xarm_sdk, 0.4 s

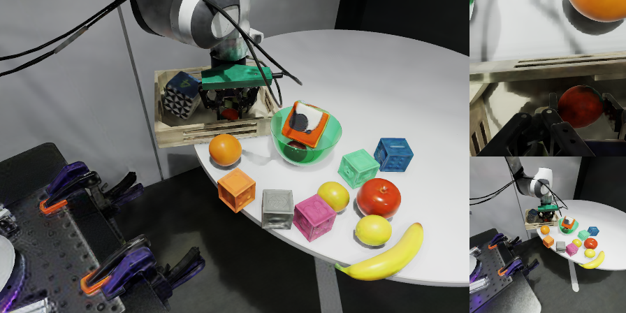R 558 90 42, -1 0 -100, -82 58 1, 46. Camera 163 -394 519, 46 54 -70, 76 -65 -1
arm.set_servo_cartesian([557.6, 90.0, 41.9, 179.5, -0.1, -125.3])
arm.set_gripper_position(465)

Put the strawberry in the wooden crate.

arm.set_servo_cartesian([558.5, 90.6, 30.2, 179.6, -0.2, -125.3])
arm.set_gripper_position(63)
